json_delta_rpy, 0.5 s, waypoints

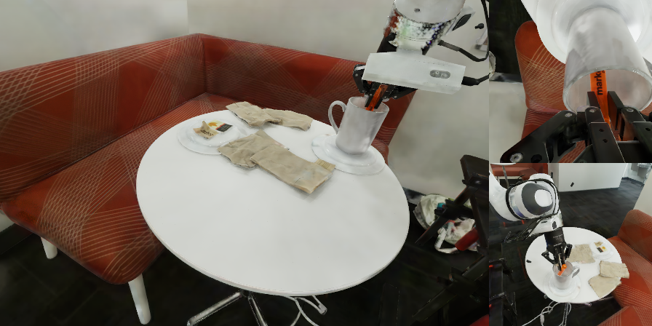R 455 -129 147, 6 -47 -88, 99 17 -2, 16. Camera 461 480 341, 36 -71 -60, -86 -51 8

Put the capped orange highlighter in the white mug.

{"arm": {"position": {"x": 3.7, "y": -0.5, "z": -8.0}, "rotation": {"roll": 0.9, "pitch": -0.5, "yaw": 0.4}, "grip": 0.36}}
